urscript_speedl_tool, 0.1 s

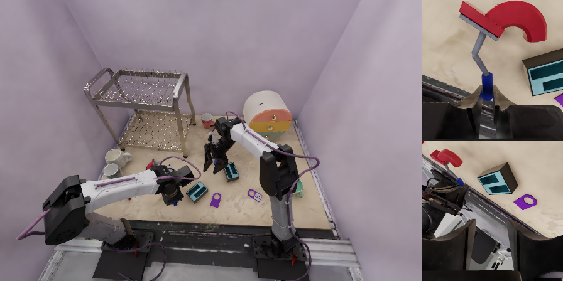R -12 665 370, -54 81 -23, 81 57 8, 49. L -173 743 258, -17 95 26, 91 5 40, 15. Camera 801, -1 78 63, 100 1 0

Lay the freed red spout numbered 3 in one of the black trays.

speedl(in_tool([-0.064, -0.046, 0.037, 0.33, -0.23, -0.63]), a=5) # right
rq_move(115) # right
speedl(in_tool([0.037, -0.019, -0.017, -0.18, 0.16, 0.67]), a=5) # left
rq_move(255) # left
